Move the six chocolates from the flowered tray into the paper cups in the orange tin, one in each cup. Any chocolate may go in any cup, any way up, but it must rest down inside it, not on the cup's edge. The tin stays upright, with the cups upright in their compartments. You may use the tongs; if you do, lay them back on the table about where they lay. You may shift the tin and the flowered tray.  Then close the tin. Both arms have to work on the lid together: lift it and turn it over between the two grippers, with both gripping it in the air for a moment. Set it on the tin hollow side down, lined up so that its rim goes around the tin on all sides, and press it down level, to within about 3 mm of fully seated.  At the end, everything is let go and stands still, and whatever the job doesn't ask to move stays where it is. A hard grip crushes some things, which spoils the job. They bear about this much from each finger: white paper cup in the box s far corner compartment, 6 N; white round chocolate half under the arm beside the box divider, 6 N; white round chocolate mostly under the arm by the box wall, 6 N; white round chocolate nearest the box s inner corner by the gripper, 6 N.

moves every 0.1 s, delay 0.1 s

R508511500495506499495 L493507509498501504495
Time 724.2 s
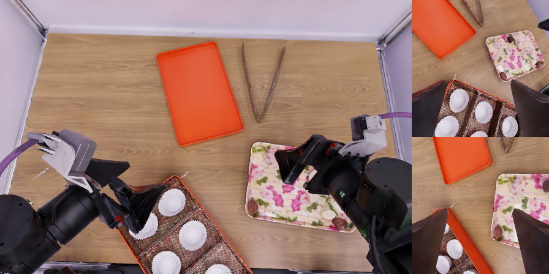C573 R544628280476555580591542499086 L473612268560537570579463452086

R517522499490512498495 L485514518497501508495
R525534499485517496492 L479521526495503512492
R532541499482522495492 L478521527495505514492
R536544498481524494492 L481517526496508514492
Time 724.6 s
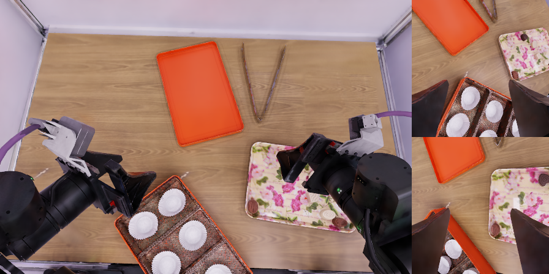C573 R547634280484563576591539487077 L466620275553549569585468458077

R537544496481526494492 L481511525498509513492
R537543495481526494492 L480505524499510512492
R538542495481526494492 L480506525499510512492
R538542494481526494492 L480509526498510512492
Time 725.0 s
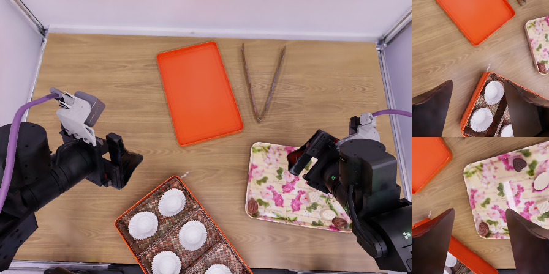C573 R556647281501577564587530462066 L458628284547561564587477457066

R538540494481526493492 L480512526498509513492
R537539493481526493492 L479511527498509513492
R537537493482525492492 L479510528498509513492
R529523495488519494492 L485502520500507509492
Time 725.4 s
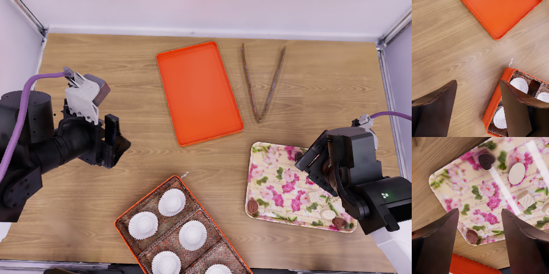C573 R564661280517588544578515439055 L451635293541572557588487454056

R526517496492516494492 L486502518500506508492
R523514498494514494495 L487501515500506507492
R523516499494513494500 L485500519500505507492
R520514498494511494500 L488499516500503506492
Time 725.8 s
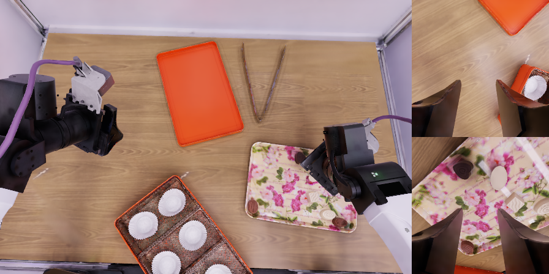C573 R569667279524591534571508429047 L447639298537576553587492450044

R518512498497508495500 L489499512500503505492
R516509499499506495500 L491496510501502505492
R516511498499505496500 L490495511501502504492
R515512497498505495500 L491495512501501504492
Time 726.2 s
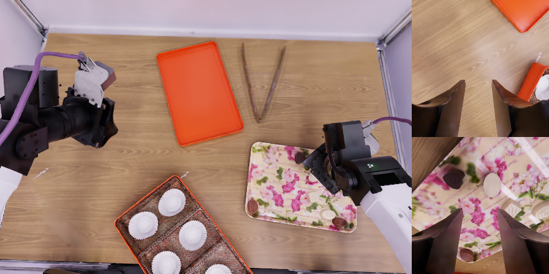C573 R572670279526591531568506426047 L444641300534579550586495449034

R514512497498504495500 L491496511501501504495
R513511498498504495500 L491495510501501503500
R513511498498504496500 L492495509501501503500
R514510498498504496500 L492494509501501503500
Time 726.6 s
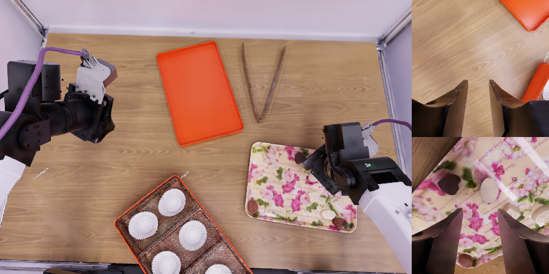C573 R573673279527591530566505425047 L443643302532581549586497448029

R513508497498503496500 L494493508
R511505496498503496500 L495492506
R509503496499502496500 L496491504
R508503496498502496500 L496490504
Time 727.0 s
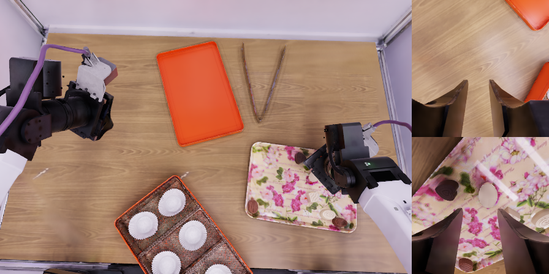C573 R574675280527591530565505424047 L442644303531582548585499448029

R509503496498502496500 L497490504
R509502496498502496500 L497490504
R508502496498502496500 L498491503
R506502496498501496500 L499496501
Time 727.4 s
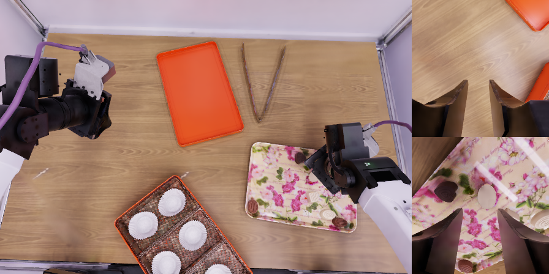C573 R575675280529591529565504424047 L441641304530581550585500448029

R504502496498501498500
R502502496
R500501497
R500500498
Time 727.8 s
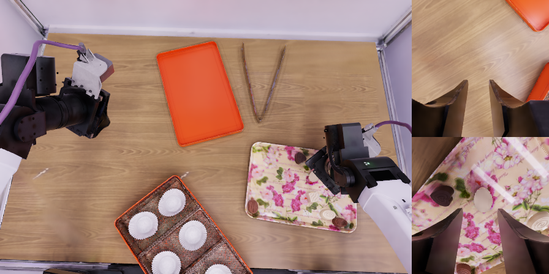C573 R576675279531591529564502423047 L441641304530581550585500448029

hold
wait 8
R499509502501495500500
R499518502501490500500
R499525500501490500500
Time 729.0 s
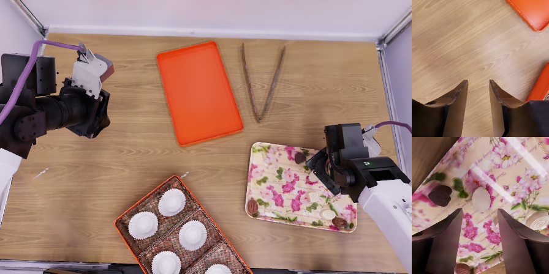C573 R576677279531591528566501425047 L441641304530581550585500448029

R499526502501492500500
R497519506502495501500
R496514509503496502500
R496510507503497502500
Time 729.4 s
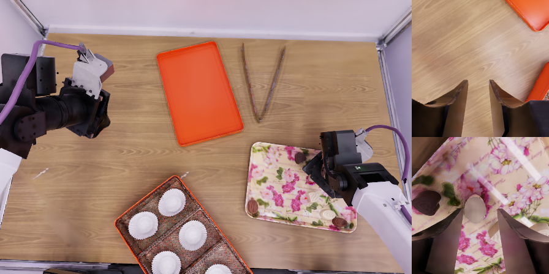C573 R577683278531591528569499428047 L441641304531581549585500448029

R497509504502498502500
R497507503502498502500
R496505502501498502500
R496504501501498502495
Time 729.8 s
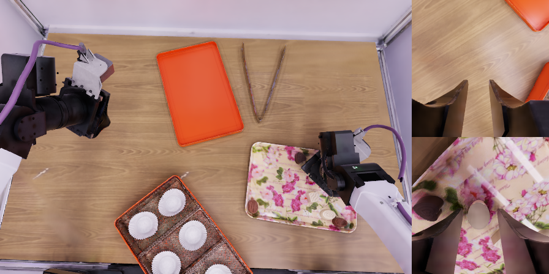C573 R577685279531590530569500428047 L441641304531581549585500448029

R496503501501498502495
R496503500501498502492
R496503500500498502492
R497502500500498501492
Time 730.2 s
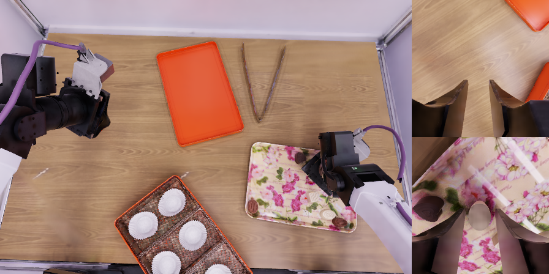C573 R577685279530590530570501428037 L441641304531581549585500448029

R498500501501499501492
R498500501501499501492
R499500501501500501492
R498500501501500501492
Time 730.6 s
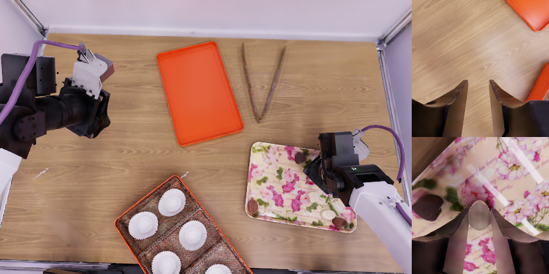C573 R577686279530591530571500429028 L441641304531581549585500448029

R498500501501501501492
R498500501501501501495
R499500501501500501495
R496486500501500501506
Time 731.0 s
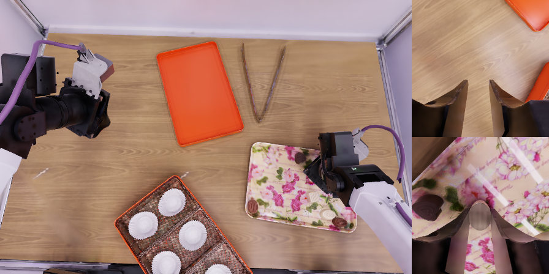C573 R577686279530591530571500429027 L441641304531581549585500448029

R493472499
R488460497500499501500
R485448498501498500500
R476450496501493499500
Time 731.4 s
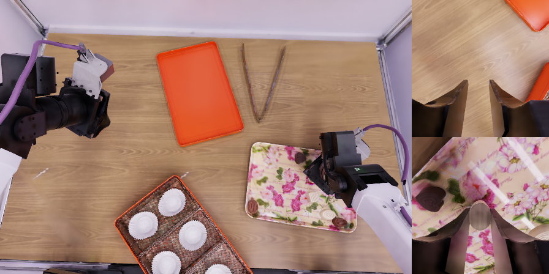C573 R574679279527591532572503430027 L441641304531581550585500448029

R469458489499488498500
R464469482497484498500
R462474481497482497500
R462475484499481498500
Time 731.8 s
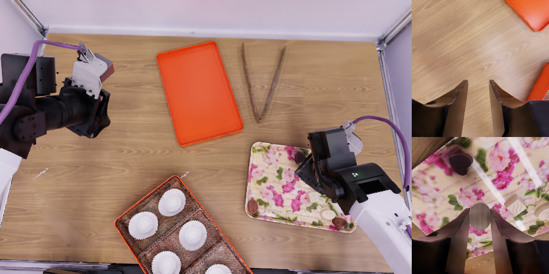C573 R562671276522591536582503443027 L441641304531581550585500448029

R461474486500480498500
R461474488501479498500
R460474489501479497500
R460475488501478497500
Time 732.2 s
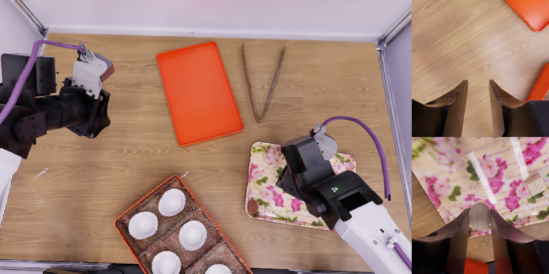C573 R549667271513591539592503461027 L441641304531581550585500448029

R460476488501478497500
R461479488500478497500
R461481489500478497500
R461484489500478497500
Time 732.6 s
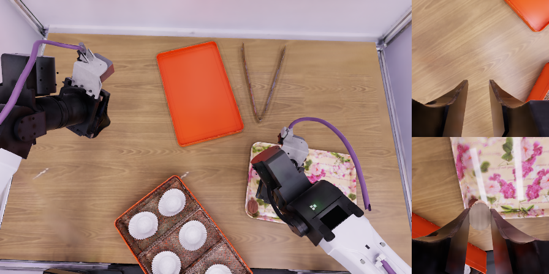C573 R535662267503590543598505483027 L441641304531581550585500448029

R460487489500477496500
R459489488500477496500
R459488489500477496500
R458489490500477496500
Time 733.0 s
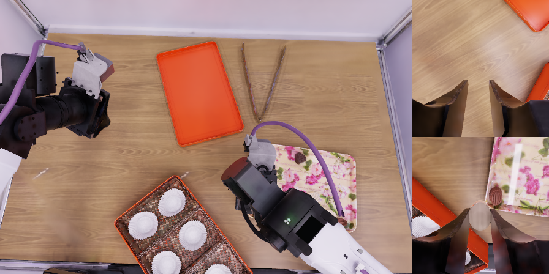C573 R521661263494591542600504506027 L441641304531581550585500448029

R458489490501477497500
R458491490501477497500
R458492490501476497500
R456492491502476498500
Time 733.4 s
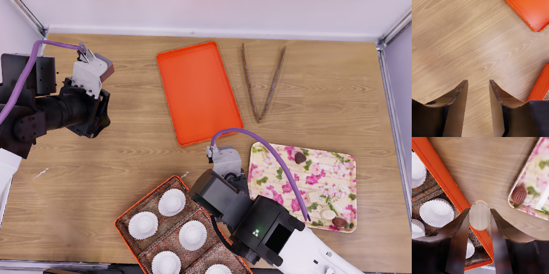C573 R508660259486591539596503529027 L441641304531581550585500448029

R454492492502476498500
R453492492503476499500
R451492493503476500500
R452493492503475500500
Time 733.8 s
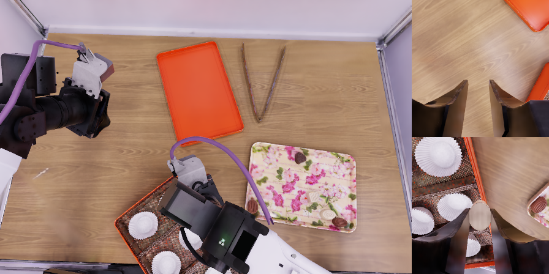C573 R494661255478591534587502550027 L441641304531581550585500448029

R452493492503475500500
R451492492503475500500
R451492491503475500500
R451492491503475500500
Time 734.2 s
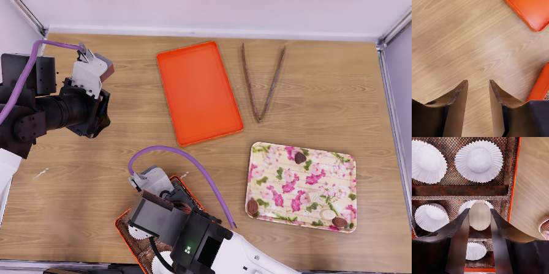C573 R480661251470591529573503568027 L441641304531581550585500448029

R453494489502475499500
R469494492502482499500
R476500492501484498500
R482504493501487497500
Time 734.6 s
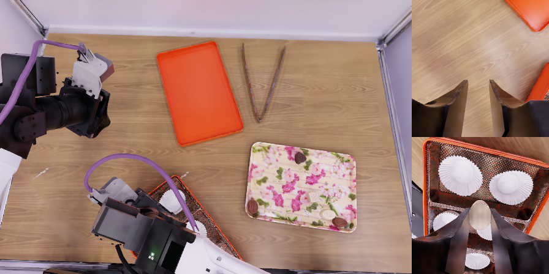C573 R468662248464590523559503581027 L441641304531581550585500448029

R478505495502488498500
R482504495502490498500
R488504495502493499500
R491502498502495500500
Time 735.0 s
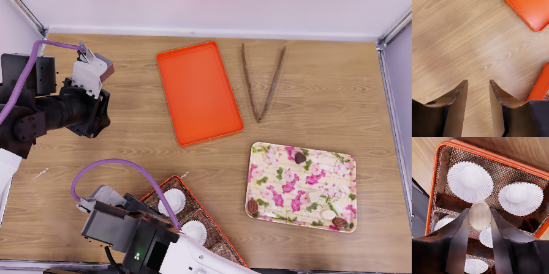C573 R464666246464591519551502586027 L441641304531581550585500448029

R491502500502497501500
R491504500502497501500
R491507499502497500500
R492508498502497499500
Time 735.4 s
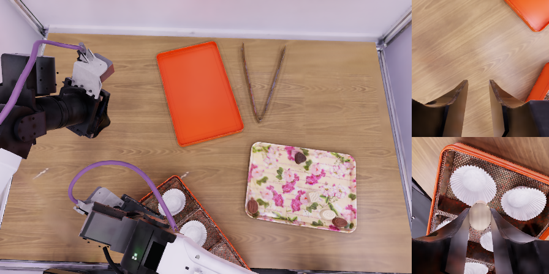C573 R462666247462591519550503586027 L441641304531581550585500448029

R494510498502497499500
R495510498502498499500
R496506499
R497503499
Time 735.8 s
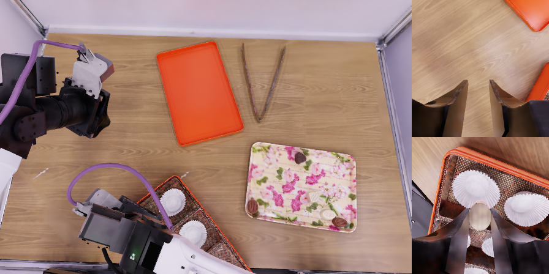C573 R460669246462590519550503587027 L441641304531581550585500448029

R498502500
R499502500
R499502500
R500502499
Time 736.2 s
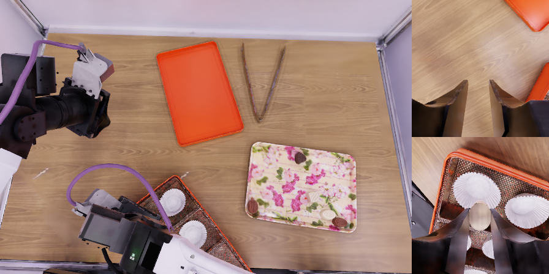C573 R460669246461590519550503587027 L441641304531581550585500448029

hold
hold
hold
R501499503
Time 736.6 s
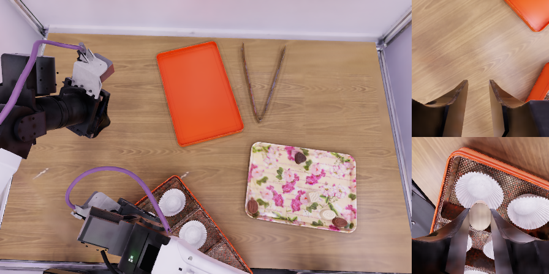C573 R460670245462591519548502588027 L441641304531581550585500448029

R501498503
R501498502
R500498502
R500498501
